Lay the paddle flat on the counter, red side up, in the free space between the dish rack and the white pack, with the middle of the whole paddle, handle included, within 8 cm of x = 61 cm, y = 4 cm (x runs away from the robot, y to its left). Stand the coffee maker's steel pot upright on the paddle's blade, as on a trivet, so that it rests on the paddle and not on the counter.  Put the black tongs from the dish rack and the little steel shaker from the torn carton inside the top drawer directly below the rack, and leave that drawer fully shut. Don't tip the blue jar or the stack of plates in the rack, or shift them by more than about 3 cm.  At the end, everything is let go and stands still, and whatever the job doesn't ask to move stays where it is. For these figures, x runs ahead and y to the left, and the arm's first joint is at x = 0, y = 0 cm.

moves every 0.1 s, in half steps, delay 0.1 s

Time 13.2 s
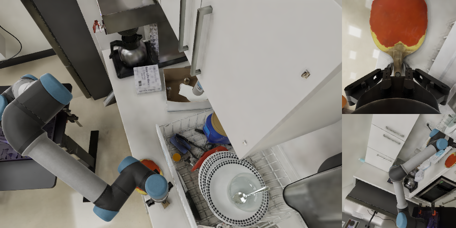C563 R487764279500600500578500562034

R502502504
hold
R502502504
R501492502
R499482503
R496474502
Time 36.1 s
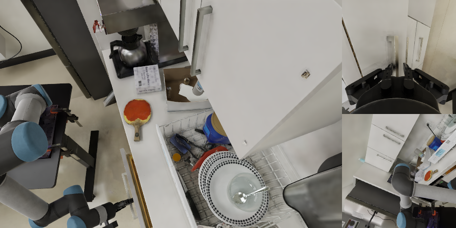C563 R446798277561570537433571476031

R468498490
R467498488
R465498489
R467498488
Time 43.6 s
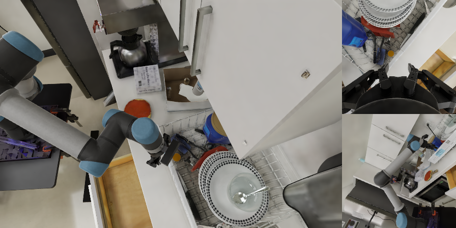C563 R495724320515599500451508413060

R606512651485490500500
R563510600492494501500
R526508543
R506506510
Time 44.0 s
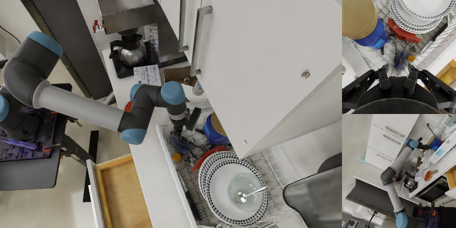C563 R513725344516599492456500410060

R500504500
hold
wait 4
R503512501498504501495
R503524501497508503495
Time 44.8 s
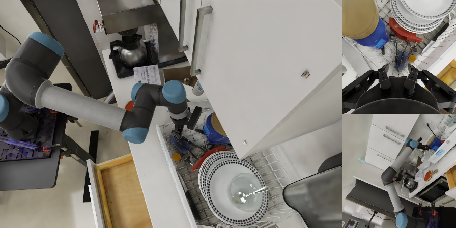C563 R513726345515599492455500411059

R503532503497510503500
R503532503497510503500
R503532503497510503500
R503534503496510506500
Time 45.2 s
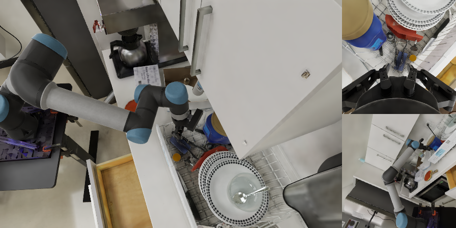C563 R514731345512599490450497413055

R504532505498510505500
R504524505497508503500
R503524503499508503495
R503526503497508503495
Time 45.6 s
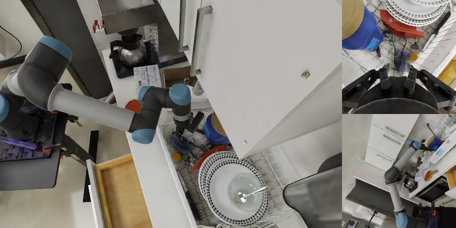C563 R514736345509599487445494417054

R503532503497508503495
R503532503497508503500
R503532503498508505500
R504532505498510505500
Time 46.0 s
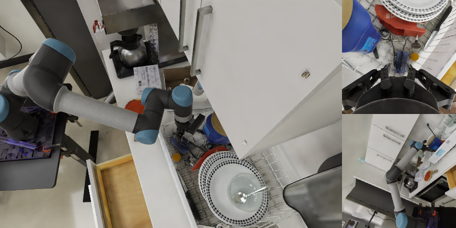C563 R515742345506599485441491420049

R504534505497510503500
R502524504499506503500
R501524502498504501500
R502524499
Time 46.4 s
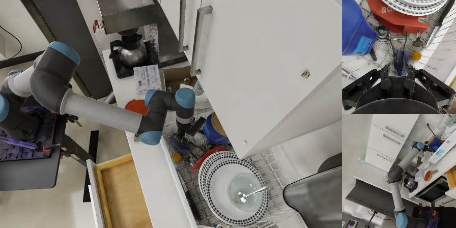C563 R515747345502599484437489423049

R501534497498502501500
R502530499
R501528497
R501526497
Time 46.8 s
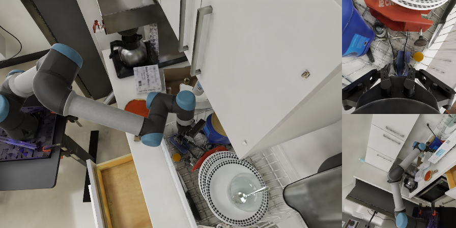C563 R515752345502599483437488424049

R500526496
R500526494
R500516496500502500460
R498508496500502500460
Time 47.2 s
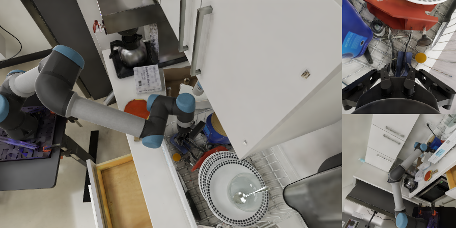C563 R516757345502599483437488424048

R498502496500502500460
R499502498500500500467
R497504499501500502473
R497504497501500502473
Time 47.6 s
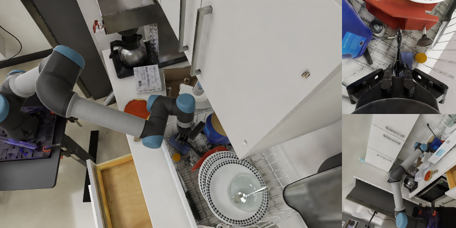C563 R516757345502599483436488424027

R499502498500500500473
R499502498
hold
hold
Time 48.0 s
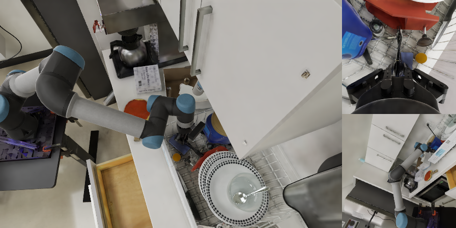C563 R516757344502599483436488424027

hold
R498490501
R496478502
R497468503
R500460504
R502458506
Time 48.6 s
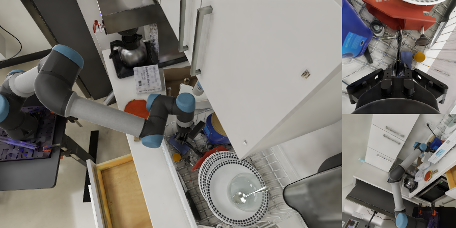C563 R515755345501599483436488424027

R502460506
R502460506502500495490
R502458504503500492490
R501454502503500492490
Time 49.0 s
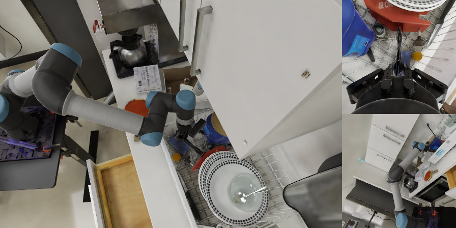C563 R515750345502599484436489424027

R500454500503500492490
R500454500504500494490
R500454500503500492490
R501456497502500495490
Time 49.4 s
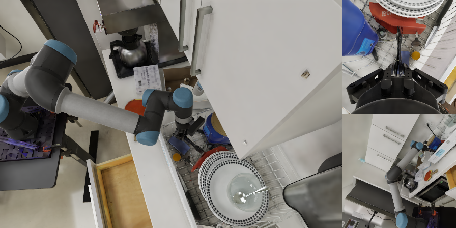C563 R515743345506599486435493424027

R501460497501500493490
R501462497504500494490
R499458498503500492490
R500454496503500492490
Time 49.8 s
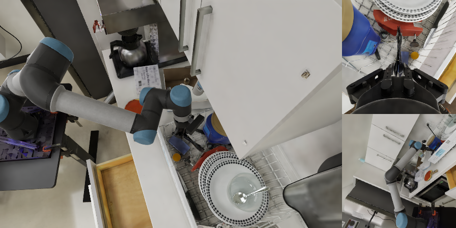C563 R515738345509599488435496424027

R498454496503500492490
R500456496503500492490
R498456496503500492490
R498456496503500492490
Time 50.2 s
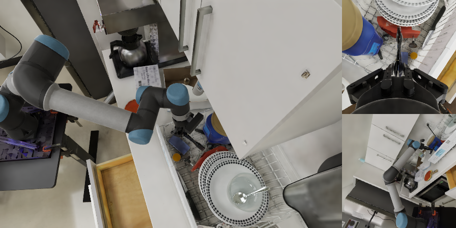C563 R514732345513599490435501424027

R499462498503498492490
R501462497503498492490
R500460496503500492490
R498456496503500492490
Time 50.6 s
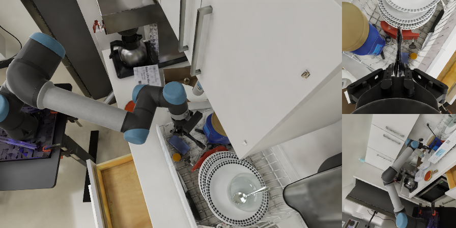C563 R514727344517598492436505423027

R498456496503500492490
R498456496503500492490
R498460496504500494490
R499472498
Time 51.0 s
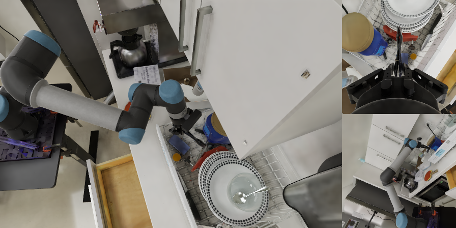C563 R514721344520598495436509424027

R500484500
R500488500
R500488500
R500488500
R502488499
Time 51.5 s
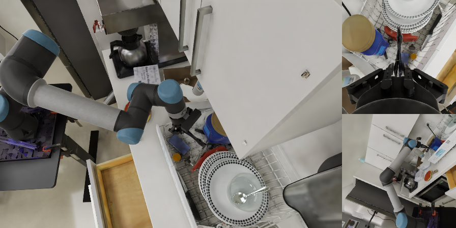C563 R514719344521598496436510424027

R500492500
R499494498
hold
hold
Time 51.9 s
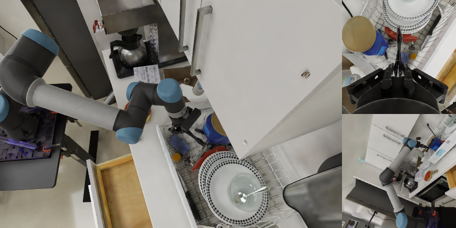C563 R514718344521598495436510424027

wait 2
R493500488
R471500456497502499490
R435500410496504500490
R397502372494506502490
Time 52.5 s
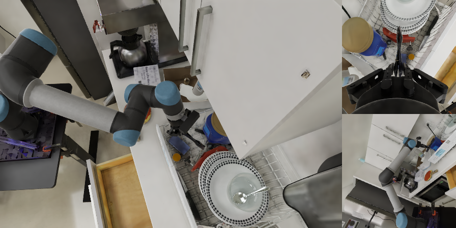C563 R511718339522597495436510424027

R364504348493508503490
R338510344493508503490
R319514354493510503490
R312518374493508505490
